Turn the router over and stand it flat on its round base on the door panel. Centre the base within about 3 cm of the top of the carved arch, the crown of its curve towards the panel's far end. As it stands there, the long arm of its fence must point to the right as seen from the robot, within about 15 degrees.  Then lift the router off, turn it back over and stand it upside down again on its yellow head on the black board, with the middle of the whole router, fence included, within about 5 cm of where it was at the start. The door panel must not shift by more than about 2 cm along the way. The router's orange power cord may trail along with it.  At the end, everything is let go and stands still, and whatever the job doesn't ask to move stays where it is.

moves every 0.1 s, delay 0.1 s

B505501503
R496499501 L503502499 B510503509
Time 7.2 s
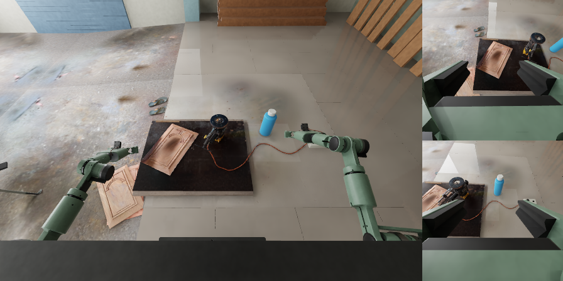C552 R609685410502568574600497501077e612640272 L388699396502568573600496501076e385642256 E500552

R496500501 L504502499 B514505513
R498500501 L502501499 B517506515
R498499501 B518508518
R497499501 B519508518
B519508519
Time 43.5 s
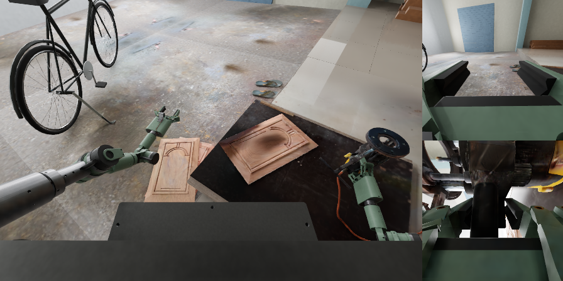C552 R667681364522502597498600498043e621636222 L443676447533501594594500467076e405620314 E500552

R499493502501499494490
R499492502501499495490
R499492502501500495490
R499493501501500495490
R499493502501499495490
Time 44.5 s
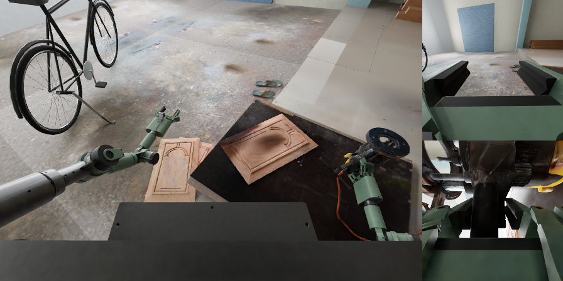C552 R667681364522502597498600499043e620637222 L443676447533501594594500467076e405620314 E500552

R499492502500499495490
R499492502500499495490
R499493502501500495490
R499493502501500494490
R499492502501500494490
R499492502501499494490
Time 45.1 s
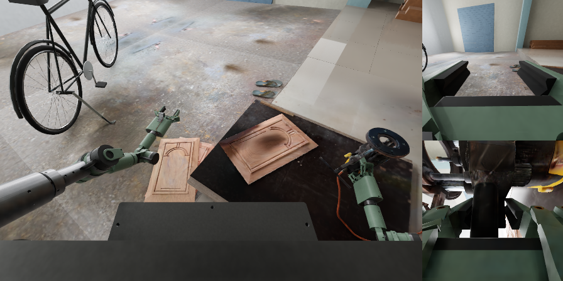C552 R667681364523502597498600498043e620637222 L443676447533501594594500467076e405620314 E500552

R499493501501499495490
R499492502501500495490
R499492502501500495490
R499493502501499495490
R499493502501499495490
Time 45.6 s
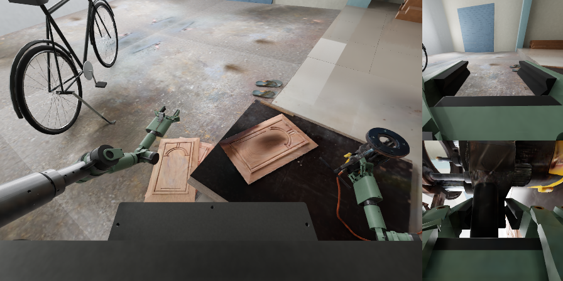C552 R667681364522502597498600498043e620637222 L443676447533501594594500467076e405620314 E500552

R499493502501500495490
R499492502501500495490
R499492502501499494490
R499493502501499494490
R499493502501500495490
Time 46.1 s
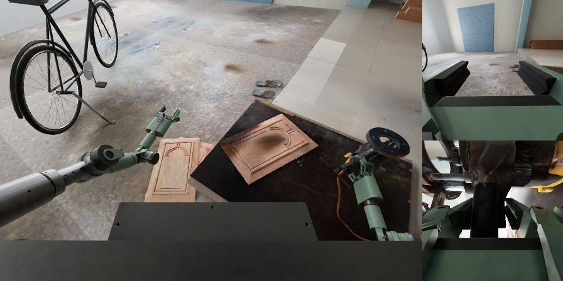C552 R667681364522502598498600499043e620637222 L443676447533501594594500467076e405620314 E500552

R499493501500500495490
R499492501500500494490
R501489502502500493490
R502487503502500492490
R503484504503501491490
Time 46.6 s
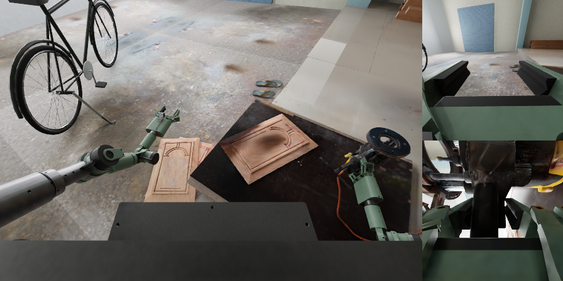C552 R668680364523501597499600499043e620637222 L443676447533501594594500467076e405620314 E500552

R504482504503501491490
R505481504503501490490
R505480503504502489490
R503483503503501490490
R502483503503501491490
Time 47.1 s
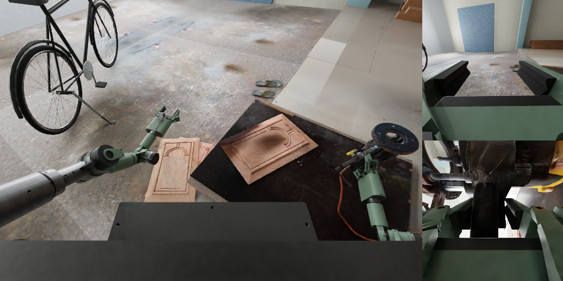C552 R671675365525496597508600503043e619637224 L443676447533501594594500467076e405620314 E500552

R503480503503502490490
R503478503503502489490
R502477502504501488490
R501476503505501488490
R500474503505501488490
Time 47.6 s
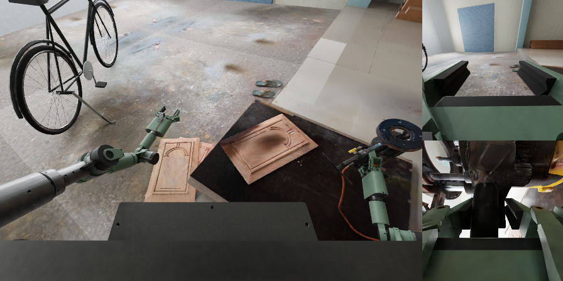C552 R674670366528491596516599505043e617638226 L443676447533501594594500467076e405620314 E500552

R497475502505500490490
R494473501506500489490
R493468502507500487490
R491463502508499485490
R488460502509498486490
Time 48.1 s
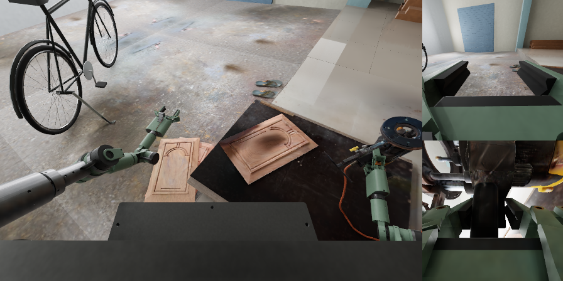C552 R678668366532488594524597504043e616639229 L443676447533501594594500467076e405620314 E500552

R485455501510497485490
R485450501511498483490
R486444501512499480490
R486441502513499478490
R487435502514500475490
R487428502515501472490
R487428502515501472490
R487429502515501472490
R487428502515501472490
R487428502515501472490
R487429502515501472490
R487429502515501472490
R487428502515501472490
R487429501515501472490
R487429502515501472490
R487428502515501472490
R487428502515501472490
R487429502515501471490
R487428502515501472490
R500500500500500500490 B500500500
hold
R499500501500500496490
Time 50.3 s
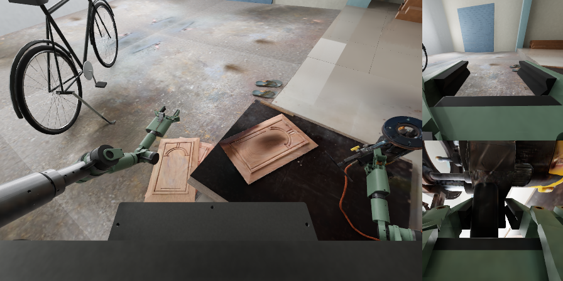C552 R679669366533489594522597504043e616639230 L443676447533501594594500467076e405620314 E500552

R499503500500500494490
R498503501501500495490
R496501502501500494490
R494496502502499493490
R491491502504498492490
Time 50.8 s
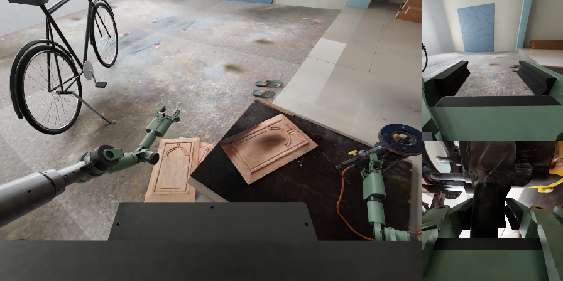C552 R681678365536494593519598499043e616640232 L443676447533501594594500467076e405620314 E500552

R489488502505497492490
R487482503507496491490
R484479504508495490490
R482478504509494489490
R481484504509494490490
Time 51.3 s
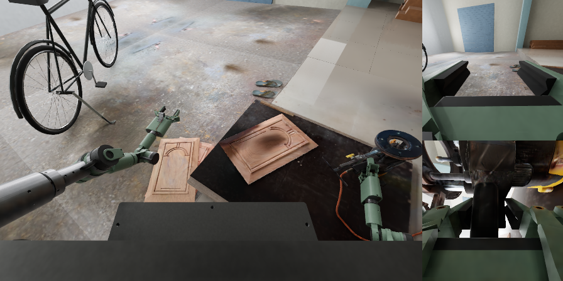C552 R683686364538499592517598494043e616640234 L443676447533501594594500467076e405620314 E500552

R481489504509494490490
R481491504509494490490e506502522
R481492504509494490490
R481494504510494490490
R481496504509494490490
R481498504509494490490
R481499504509494490490
R481501504509494490490
R481503504509494490490
R481505504509494490490
R481506504509494490490
R481508504510494490490
R481509504509494490490
R481509504509494490490
R481508504509494490490
R481508504510494490490
R481509504509494490490
R481509504509494490490
R481509504509494490490
R481509504509494490490
R481509504510494490490
R481509504509494490490
R481509504509494490490
R481509504509494490490
R481508504510494490490
R481508504509494490490
R500500500500500500490
hold
R499489501500500496490
R499484502500500495490
R499483502500500495490
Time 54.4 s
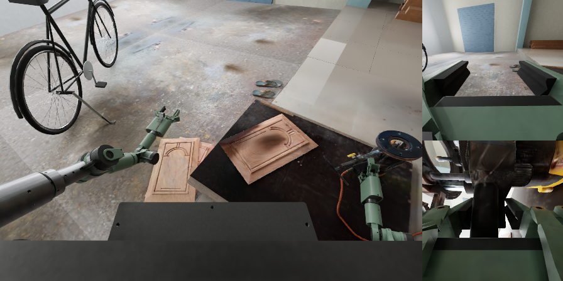C552 R683685364539500592513599495043e616640233 L443676447533501594594500467076e405620314 E500552

R500481501500500495490
R500480501500499495490
R499481502500499495490
R499481502500500494490
R499481501500500494490
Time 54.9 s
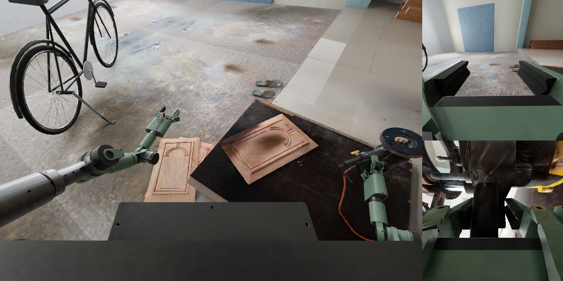C552 R683680364539500592512599495043e616639229 L443676447533501594594500467076e405620314 E500552

R499481502500500495490
R499481502500500495490
R499481501500499495490
R499481501499499494490
R499486502499500494490e501499497
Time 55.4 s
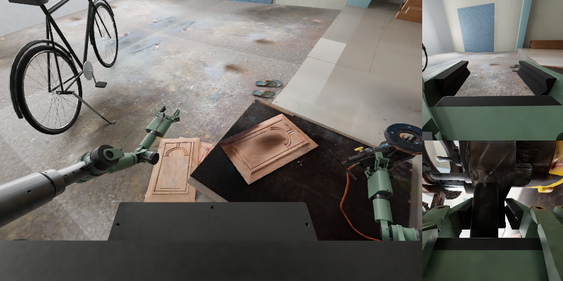C552 R683673364539500592512599495043e616638226 L443676447533501594594500467076e405620314 E500552

R499491502500500495490
R499493502500499495490
R499493502500499495490
R499493502500500494490
R499492502500500494490
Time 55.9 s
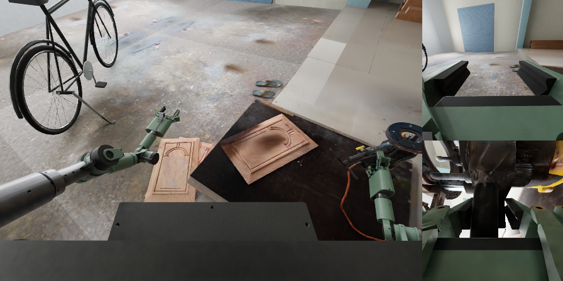C552 R683672364539500592512599495043e617638225 L443676447533501594594500467076e405620314 E500552

R499492502500500494490
R499493501500500495490
R499492502500499494490
R499492502500499494490
R498492502500500495490
R498492502500500495490
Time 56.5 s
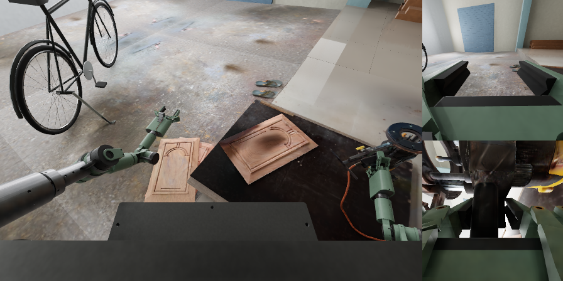C552 R684672364539500592512599495043e616638225 L443676447533501594594500467076e405620314 E500552

R498492502500499494490
R499492502500499494490
R499492502500500494490
R499492502500500495490
R499493502499499495490
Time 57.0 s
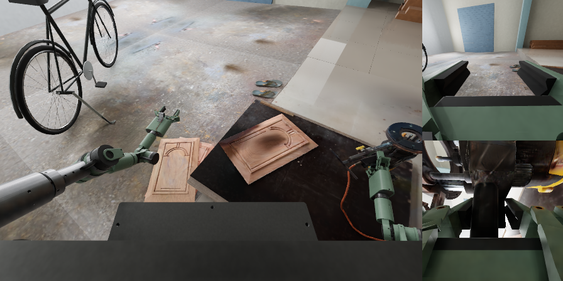C552 R683672364539500592512599495043e616638225 L443676447533501594594500467076e405620314 E500552

R499493502499499494490
R499492502500500494490
R499492502500500494490
R499493502500500494490
R498492502500499495490
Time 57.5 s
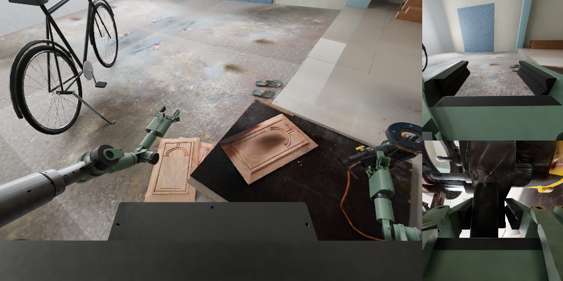C552 R683672364539500592512599494043e616638225 L443676447533501594594500467076e405620314 E500552

R498492502500499495490
R499493501500500495490
R499492501500500494490
R499492502500500494490
R499493502500499494490
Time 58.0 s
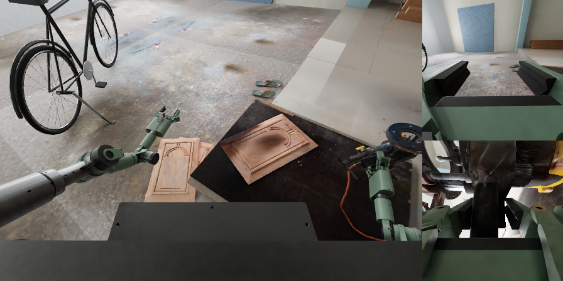C552 R683672364539500592512599495043e616638225 L443676447533501594594500467076e405620314 E500552

R499492502500499494490
R499492502500500494490
R499492502500500495490
R499492502499500495490
R499493502499499494490
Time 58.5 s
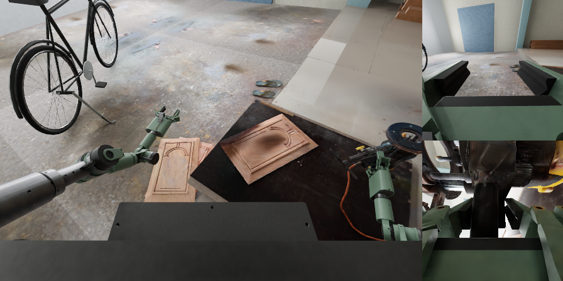C552 R683672364539500592512599495043e616638225 L443676447533501594594500467076e405620314 E500552

R499493502500499494490
R499492502500500495490
R498492502500500495490
R499492502500499494490
R499493502500499494490
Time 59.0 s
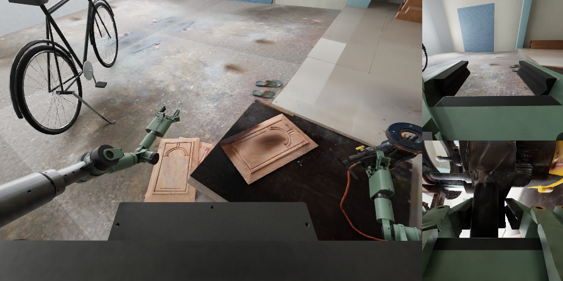C552 R683672364539500592512599494043e616638225 L443676447533501594594500467076e405620314 E500552

R499493502500500495490
R498492502500500495490
R499492502500499494490
R499492502500499494490
R499492502500500495490
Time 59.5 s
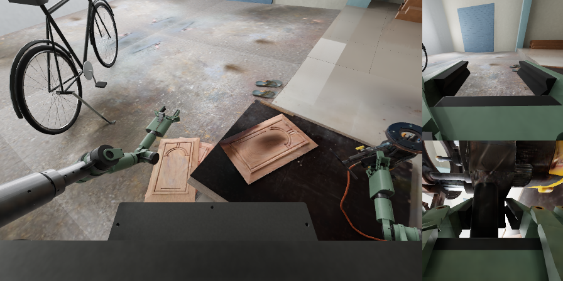C552 R683672364539500592513599495043e616638225 L443676447533501594594500467076e405620314 E500552

R499493502500500495490
R499493502500500495490
R499492502500500494490
R499492502500499494490
R499492502500499494490
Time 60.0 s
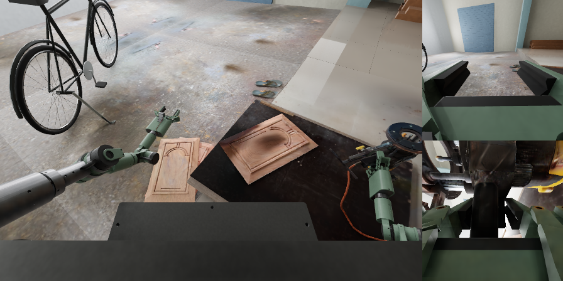C552 R683672364539500592512599495043e616638225 L443676447533501594594500467076e405620314 E500552

R498492502500500495490
R498492502500500495490
R499492502500499494490
R499492502500499494490
R499492502500500495490
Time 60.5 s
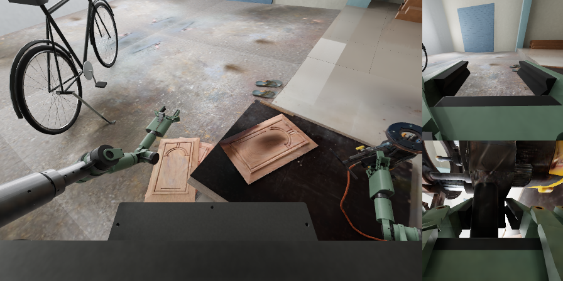C552 R683672364539500592513599495043e616638225 L443676447533501594594500467076e405620314 E500552

R499492501500500495490
R498493501500499494490
R499493502500499494490
R499492502500500495490
R499492502500500495490
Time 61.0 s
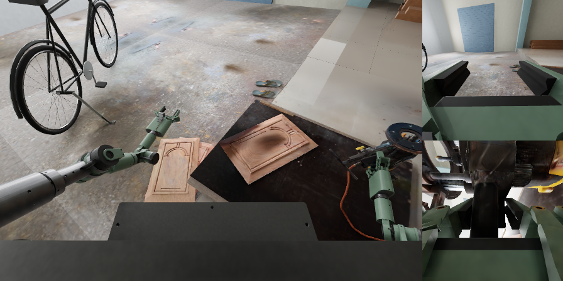C552 R683672364539500592513599495043e616638225 L443676447533501594594500467076e405620314 E500552

R499492502500500494490
R499492502500500494490
R499493502499499495490
R498493502499499495490
R499492502500500494490
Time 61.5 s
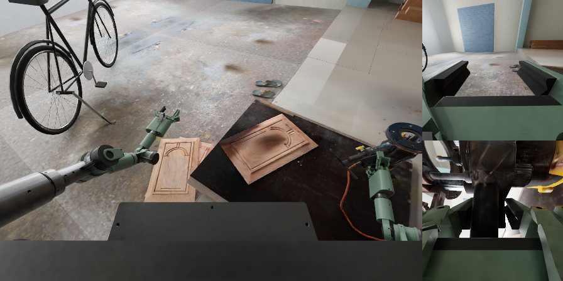C552 R683672364539500592512599494043e616638225 L443676447533501594594500467076e405620314 E500552

R499492502500500494490
R499492502500499494490
R499492502500499494490
R499492502500500495490
R498492502500500495490
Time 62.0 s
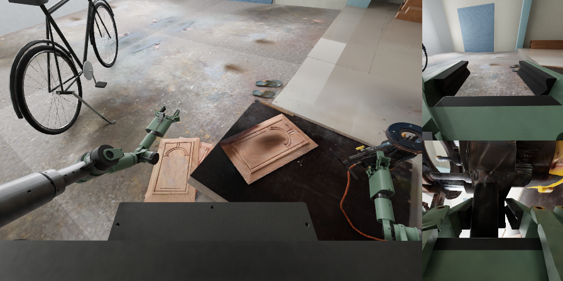C552 R683672364539500592513599494043e616638225 L443676447533501594594500467076e405620314 E500552

R498493502500499494490
R499493502500499494490
R499492502500500495490
R499492502500500495490
R499492502500500494490
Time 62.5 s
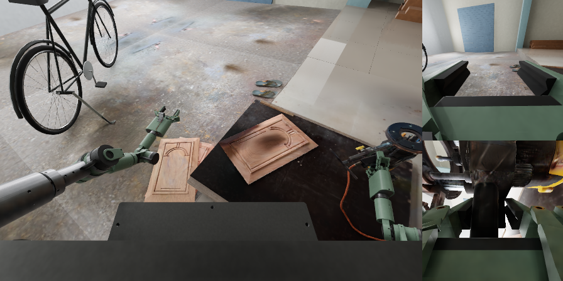C552 R683672364539500592512599495043e616638225 L443676447533501594594500467076e405620314 E500552

R499492502500500494490
R499492502500499494490
R499493502500499495490
R499492502500500495490
R498492502500500495490
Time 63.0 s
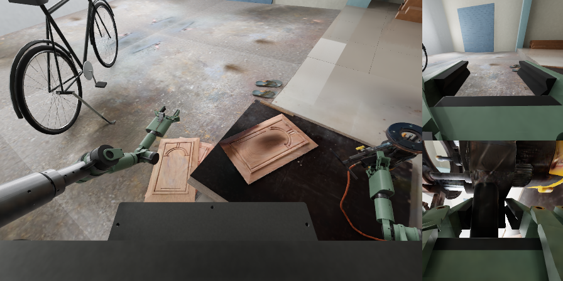C552 R684672364539500592512599495044e616638225 L443676447533501594594500467076e405620314 E500552

R498492502500499494490
R499492502500499494490
R499493502500500495490
R499493502500500495490
R499492502500499494490
R499492502500499494490
R499492501499500494490
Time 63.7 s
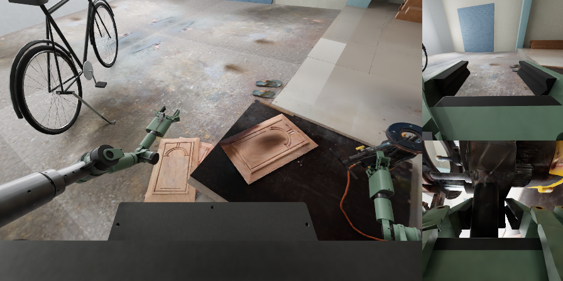C552 R683672364539500592512599495044e616638225 L443676447533501594594500467076e405620314 E500552

R498492502500500495490
R498492502500500495490
R499492502500499494490
R499493502500499494490
R499492502500500495490
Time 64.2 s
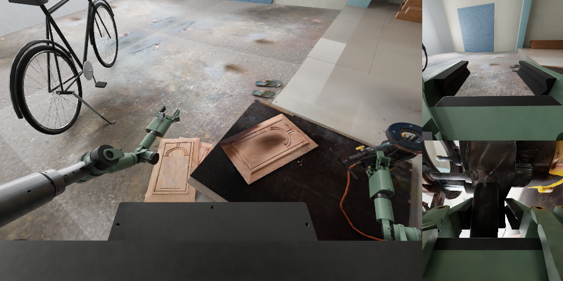C552 R683672364539500592513599495044e616638225 L443676447533501594594500467076e405620314 E500552

R499492502500500495490
R499492502500499494490
R499492501500499494490
R499493502500500495490
R499493502500500495490
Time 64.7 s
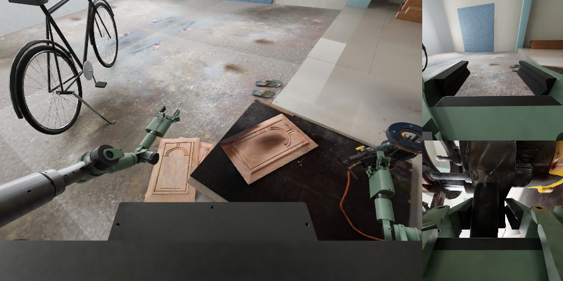C552 R683672364539500592513599495044e617638225 L443676447533501594594500467076e405620314 E500552

R498492502500500494490
R499492502500500494490
R499493502499499495490
R499492502499499494490
R499492502500500494490
R499492502500500494490
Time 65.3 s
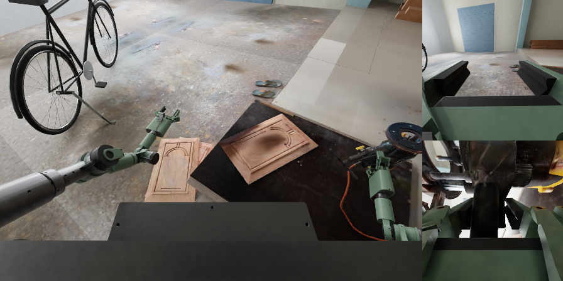C552 R683672364539500592512599494044e617638225 L443676447533501594594500467076e405620314 E500552

R499492502500499495490
R498493502500499495490
R498493502500500494490
R499492502500500494490
R499492502500500494490
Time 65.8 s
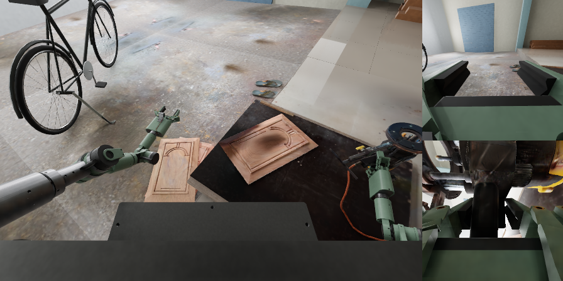C552 R683672364539500592512599495044e616638225 L443676447533501594594500467076e405620314 E500552

R499492502500499495490
R499492502500499495490
R499493501500500494490
R499492501500500494490
R499492502499500494490
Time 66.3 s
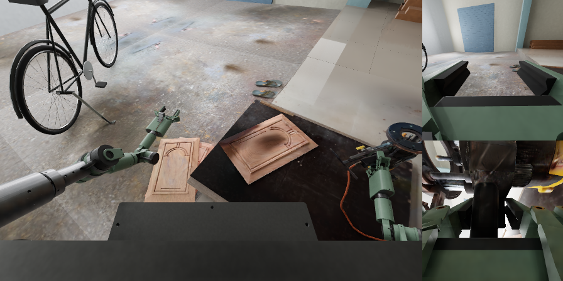C552 R683672364539500592512599495044e616638225 L443676447533501594594500467076e405620314 E500552

R498493502500499495490
R499493502500499495490
R499493502500500495490
R499492502500500494490
R499492502500500494490
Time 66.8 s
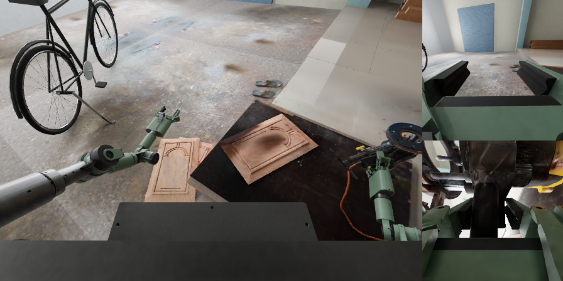C552 R683672364539500592512599495044e616638225 L443676447533501594594500467076e405620314 E500552

R499492502500499494490
R499492502500499494490
R499493502500500495490
R498492502500500495490
R498492502500499494490
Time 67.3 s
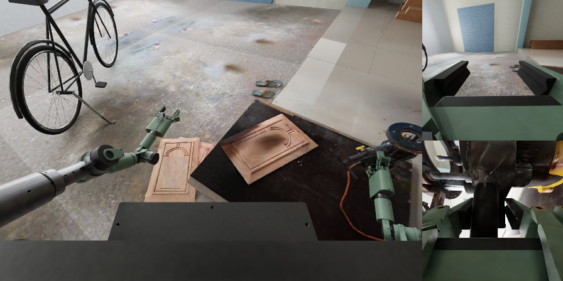C552 R683672364539500592512599495044e616638225 L443676447533501594594500467076e405620314 E500552

R499492502499499494490
R499492502499500495490
R499493501500500495490
R499493501500500494490
R499493502500499494490
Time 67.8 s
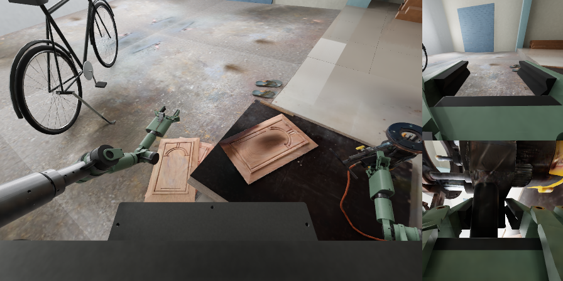C552 R683672364539500592512599494044e616638225 L443676447533501594594500467076e405620314 E500552

R499492502500499494490
R498492502500500495490
R498492502500500495490
R499492502500499494490
R499493502500499494490
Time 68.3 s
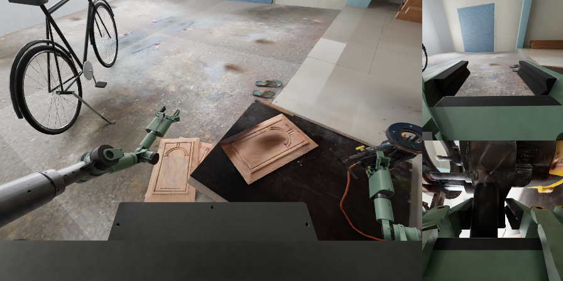C552 R683672364539500592512599495044e616638225 L443676447533501594594500467076e405620314 E500552

R499493502500500495490
R499493502500500495490
R499492502500500494490
R499492502500500494490
R499492502499499494490
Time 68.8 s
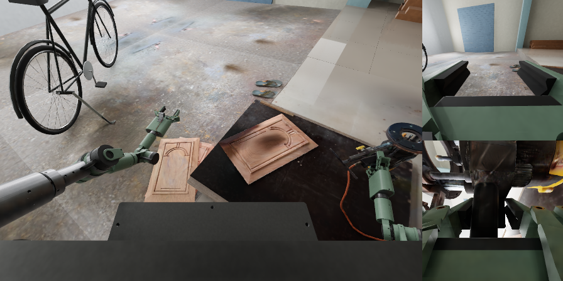C552 R683672364539500592512599495044e616638225 L443676447533501594594500467076e405620314 E500552

R499492502500499495490
R499493501500500495490
R499492502500500494490
R498493502500499494490
R499492502500499494490
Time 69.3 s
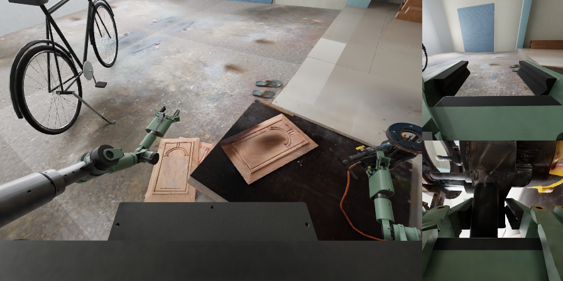C552 R683672364539500592512599495044e616638225 L443676447533501594594500467076e405620314 E500552

R499492502500500495490
R499492502500500495490
R499492502500500494490
R499492502500500494490
R499492502500499494490
R498493502499499495490
R498492502499500495490
